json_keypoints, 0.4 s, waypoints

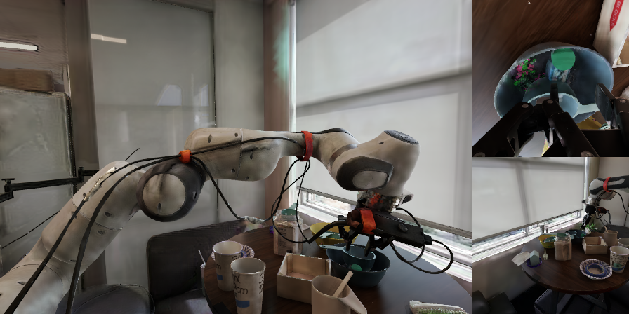R 748 -135 116, 16 38 -91, -66 73 19, 44. Camera 161 -556 423, 45 89 -7, 89 -45 -1
{"arm": {"points": [728.5, -180.8, 224.9, 769.1, -158.4, 109.7, 727.1, -111.7, 121.7]}}

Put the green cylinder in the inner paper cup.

{"arm": {"points": [735.8, -192.1, 216.9, 776.4, -165.8, 102.4, 733.8, -119.9, 115.8]}}
